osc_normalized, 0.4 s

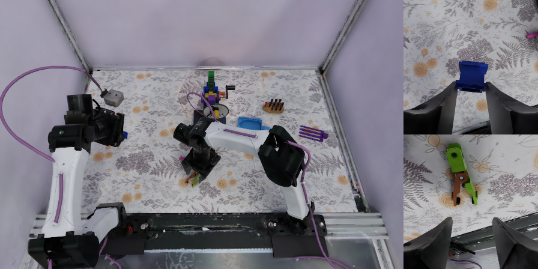R 172 43 60, -4 3 -100, -57 -82 0, 52. L 240 292 238, 63 -22 -74, -33 -94 0, 35. Camera -192 20 958, 51 0 -86, -1 -100 0

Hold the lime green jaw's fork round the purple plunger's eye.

[0.027, 0.012, -0.018, 0.002, 0.001, 0.004, -0.19, 0.000, 0.000, 0.000, 0.000, 0.000, 0.000, 0.44]
